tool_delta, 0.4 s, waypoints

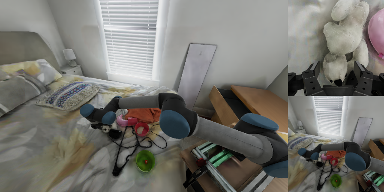R -297 666 514, 8 94 33, 95 -17 27, 62. Camera 696, 2 57 82, 100 -3 0

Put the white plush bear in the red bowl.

R494497520500500500499
